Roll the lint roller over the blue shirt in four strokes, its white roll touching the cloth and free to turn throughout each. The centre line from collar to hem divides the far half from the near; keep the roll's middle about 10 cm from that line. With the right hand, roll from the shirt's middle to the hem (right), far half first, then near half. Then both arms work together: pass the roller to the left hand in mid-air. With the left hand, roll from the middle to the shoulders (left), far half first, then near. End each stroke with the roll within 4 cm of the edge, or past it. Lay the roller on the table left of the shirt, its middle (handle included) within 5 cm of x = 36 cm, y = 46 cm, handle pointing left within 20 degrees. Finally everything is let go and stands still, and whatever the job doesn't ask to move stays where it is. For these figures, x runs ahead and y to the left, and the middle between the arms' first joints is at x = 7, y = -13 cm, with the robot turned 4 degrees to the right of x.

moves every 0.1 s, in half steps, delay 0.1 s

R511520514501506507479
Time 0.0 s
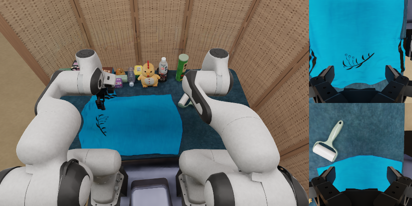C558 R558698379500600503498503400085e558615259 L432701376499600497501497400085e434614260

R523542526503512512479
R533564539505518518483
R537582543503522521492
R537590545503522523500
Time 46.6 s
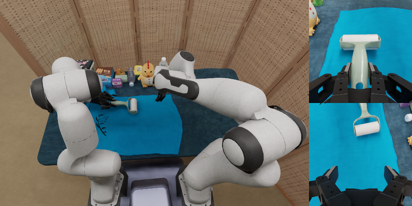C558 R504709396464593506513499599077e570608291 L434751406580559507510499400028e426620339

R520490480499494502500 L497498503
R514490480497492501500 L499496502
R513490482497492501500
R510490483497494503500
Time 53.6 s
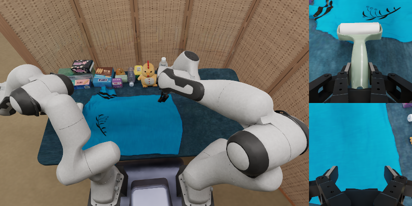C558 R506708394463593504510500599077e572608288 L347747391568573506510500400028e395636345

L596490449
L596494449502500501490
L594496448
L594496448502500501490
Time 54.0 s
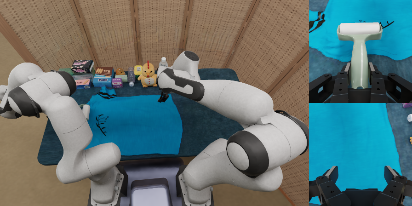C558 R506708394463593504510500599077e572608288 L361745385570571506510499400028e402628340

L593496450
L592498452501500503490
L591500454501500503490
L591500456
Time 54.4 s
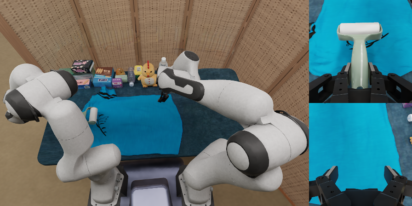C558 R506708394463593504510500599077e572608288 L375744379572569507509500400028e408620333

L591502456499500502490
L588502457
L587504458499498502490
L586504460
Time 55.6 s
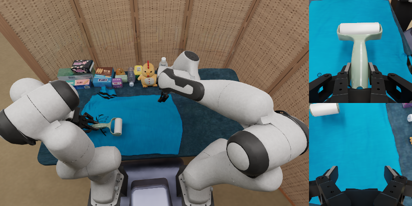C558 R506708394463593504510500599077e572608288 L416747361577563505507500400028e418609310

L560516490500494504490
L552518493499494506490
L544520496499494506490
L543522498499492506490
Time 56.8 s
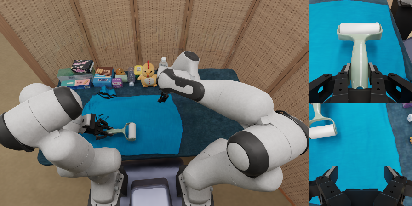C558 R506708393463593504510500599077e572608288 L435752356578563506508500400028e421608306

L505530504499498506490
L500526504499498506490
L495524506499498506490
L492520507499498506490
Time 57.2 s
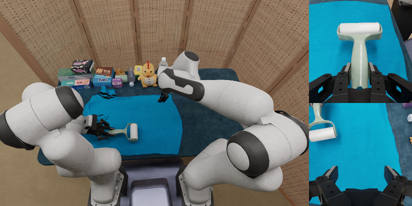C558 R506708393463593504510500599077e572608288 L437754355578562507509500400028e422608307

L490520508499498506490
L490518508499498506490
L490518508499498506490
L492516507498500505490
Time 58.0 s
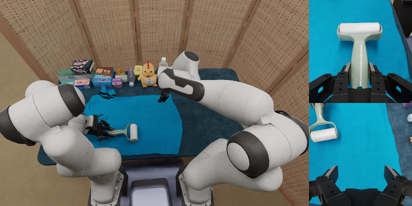C558 R506708393463593504510500599077e572608288 L436756356576565507509500400028e422609310

L498498504
hold
hold
hold
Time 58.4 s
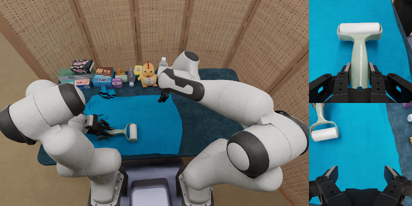C558 R506708393463593504510500599077e572608288 L436756356576565507509500400028e422609311

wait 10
L503518499
L505540498
L505544498
L502546496
L479534497499504506490
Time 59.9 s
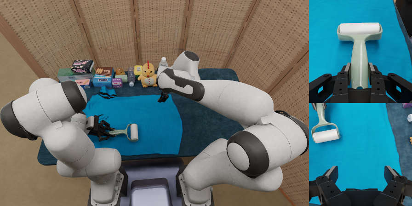C558 R506708393463593504510500599077e572608288 L437760356576564508511500401028e422610315

L461522500499502506490
L433516498500502509490
L408512493499502513490
L389512487500502515490
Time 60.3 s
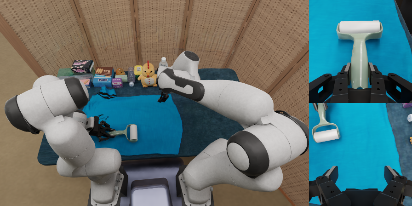C558 R506708393463593504510500599077e572608288 L434761357575565507510500400028e421611319

L381510485498500514490
L382510484498500514490
L383510482496500514490
L386510481496502514490
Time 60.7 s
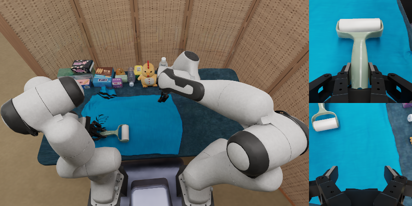C558 R506708393463593504510500599077e572608288 L420761356572569508510502401028e418611318

L386510479494502513490
L389510478495502511490
L389508478494502508490
L389508478494502508490
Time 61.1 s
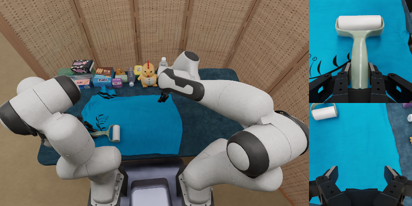C558 R506708393463593504510500599077e572608288 L405762355567574509511502401028e415612319

L388508475495504506490
L388508475495504506490
L389508474496504505490
L389508474496504505490
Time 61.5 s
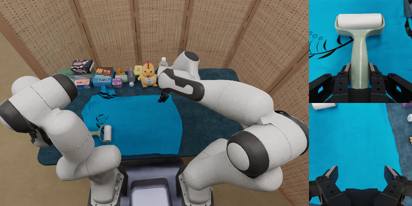C558 R506708393463593504510500599077e572608288 L393762354565576509512502401028e412614322

L387508473496506505490
L388508471495506506490
L388508471495506506490
L388508471495506506490
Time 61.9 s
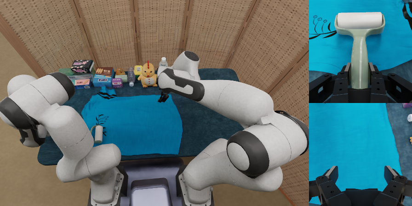C558 R506708393463593504510500599077e572608288 L377762353562578509512502401028e408617327

L389508469496506505490
L389508469494506504490
L389508469494506504490
L387508468493506506490
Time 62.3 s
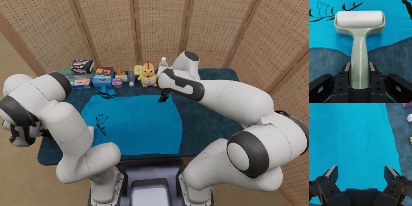C558 R506708393463593504510500599077e572608288 L363762352560579509512502401028e403621330

L387508468493506506490
L390508467493506506490
L390508467494506504490
L401492472495506502490
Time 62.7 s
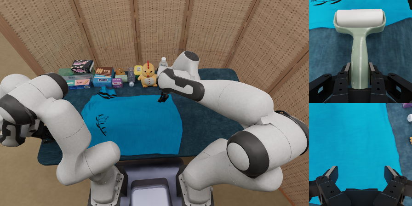C558 R506708393463593504510500599077e572608288 L350762351558581509512502401028e398625333

L413478478496506500490
L425478490495506496490
L435482499496508494490
L443492500494508493490
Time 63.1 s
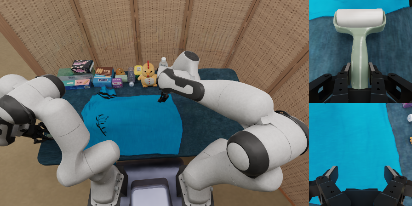C558 R506708393463593504510500599077e572608288 L341759352558581509511503401028e394629335

L456502495494506493490
L464508492494506495490
L467512491494504495490
L468510492494504495490
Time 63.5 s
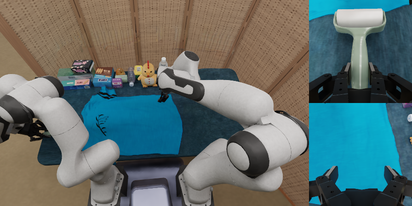C558 R506708393463593504510500599077e572608288 L336759355560580507509502400028e390633337

L468508494496504494490
L469508495496502494490
L469508495495502496490
L469508495
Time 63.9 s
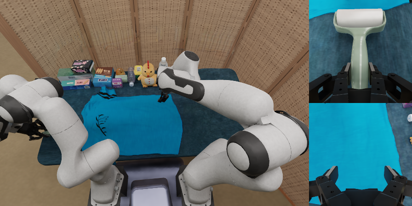C558 R506708393463593504510500599077e572608288 L334760356562578506508502400028e388635338

L475504493
L478502490
L483500488
L484498486
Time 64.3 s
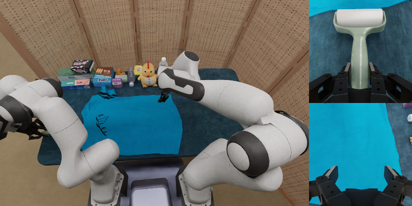C558 R506708393463593504510500599077e572608288 L332761357562578505506501400028e386637339

L484498486
L485498484
L487498485
L492500490
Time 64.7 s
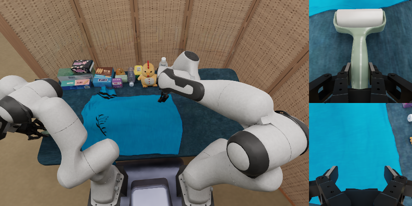C558 R506708393463593504510500599077e572608288 L331761356562578506508501400028e386638339

L497500492
hold
hold
hold
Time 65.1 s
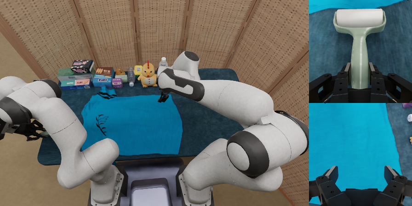C558 R506708393463593504510500599077e572608288 L330761355563578505508500400028e385638338

hold
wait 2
L503510499501500494490
L504518500502500490490
L502520501502500490490
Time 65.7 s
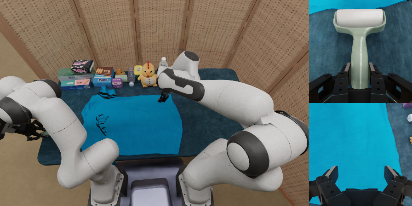C558 R506708393463593504510500599077e572608288 L331761355564577504507499400028e384639339

L499524502502500490490
L498524504504500491490
L498524505504500491490
L498522505504498491490
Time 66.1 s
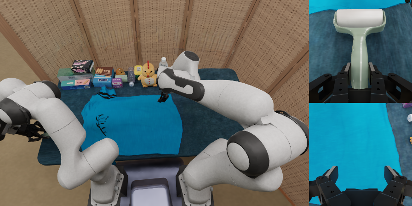C558 R506708393463593504510500599077e572608288 L332764354567574503507498400028e382642339

L497520507505498494490
L495518506506498496490
L494512508507498499490
L495508511507498499490
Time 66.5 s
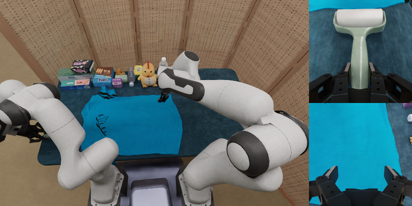C558 R506708393463593504510500599077e572608288 L332766354570572502506497400028e380645340

L495506511506498501490
L495506511506498501490
L496506509506498501490
L496506509506498501490
L496506509506498501490
L497506507506498501490
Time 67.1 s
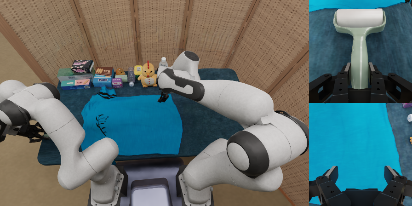C558 R506708393463593504510500599077e572608288 L332767354570572503507498400028e380645340

L498504505
hold
hold
hold
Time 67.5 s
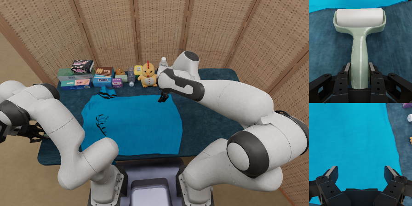C558 R506708393463593504510500599077e572608288 L332767355570571505508500400028e379646340

hold
hold
L499500497500500500540
L499500497500500500540
L499500497500500500540
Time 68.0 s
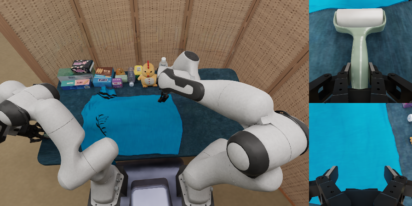C558 R506708393463593504510500599077e572608288 L332767355570571505508500400031e379646340

L501500498500500500540
L500500500500500500533
L500500500500500500525
L500500500500500500517
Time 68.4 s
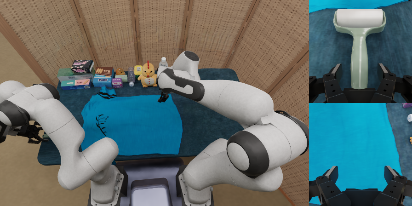C558 R506708393463593504510500599077e572608288 L332767355570571506508500400064e379646339

L500500500500500500509
hold
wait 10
L489462499
L477424498
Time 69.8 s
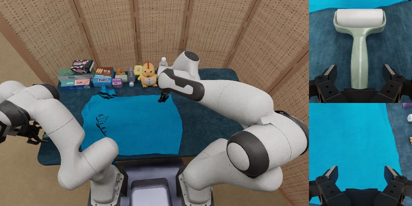C558 R506708393463593504510500599077e572608288 L331767355570572506508500400077e379645339

L469386497
L465358491
L465346484
L468348483492500498500
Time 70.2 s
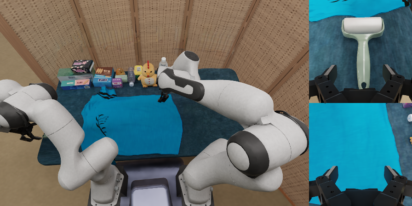C558 R506708393463593504510500599077e572608288 L325752357569572508508503400077e380641336

L483392484492500498500
L496436485492500498500
L508474486491500496500
L513492486490502493500
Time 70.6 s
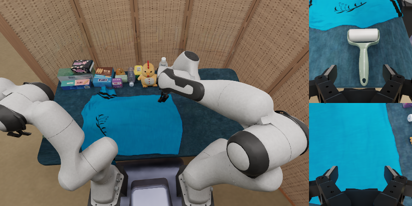C558 R506708393463593504510500599077e572608288 L321739356568573509508504400077e381637332

L513496486490502493500
L511496485491502496500
L507496490493502497500
L504496495
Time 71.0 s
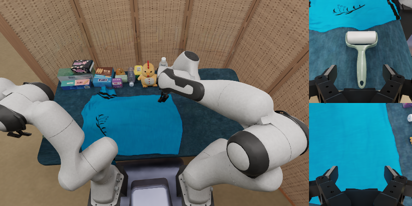C558 R506708393463593504510500599077e572608288 L323739355569572507508502400077e381637332

hold
hold
hold
hold
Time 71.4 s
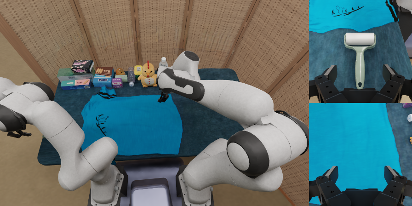C558 R506708393463593504510500599077e572608288 L323738355570571505507500400077e381637332

hold
hold
hold
hold
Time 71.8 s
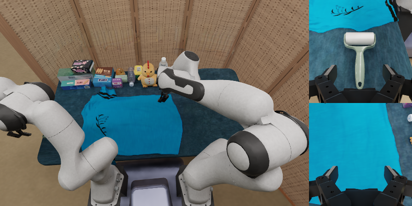C558 R506708393463593504510500599077e572608288 L323738355570572505507500400077e381637332

hold
hold
hold
hold
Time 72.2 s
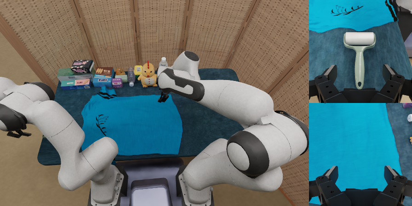C558 R506708393463593504510500599077e572608288 L323738355570572505507500400077e381637332

hold
hold
hold
hold
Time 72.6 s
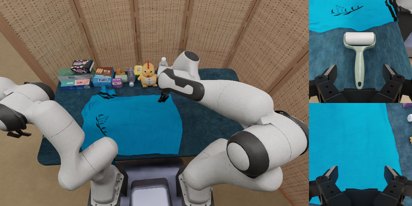C558 R506708393463593504510500599077e572608288 L323738355570572505507500400077e381637332

hold
hold
hold
hold
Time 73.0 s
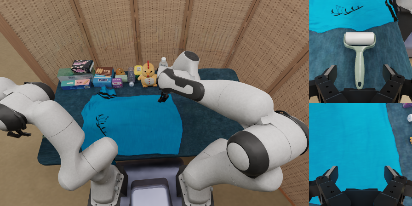C558 R506708393463593504510500599077e572608288 L323738355570572505507500400077e381637332

done
